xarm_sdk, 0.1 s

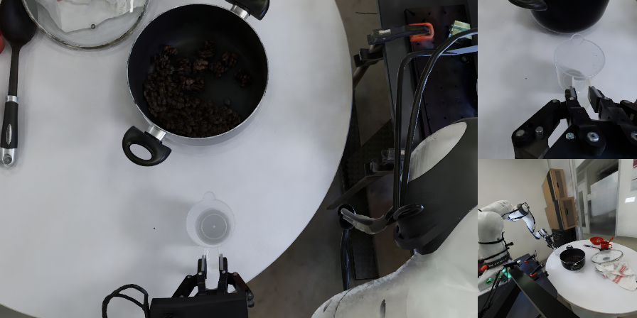R 501 218 79, -4 -75 -66, -100 3 2, 25. Camera 459 232 1080, -2 -18 -98, -100 9 0
arm.set_servo_cartesian([501.5, 217.6, 79.0, 177.8, -48.7, -90.2])
arm.set_gripper_position(241)

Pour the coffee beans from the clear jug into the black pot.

arm.set_servo_cartesian([506.6, 216.3, 76.8, 180.2, -49.9, -92.5])
arm.set_gripper_position(0)
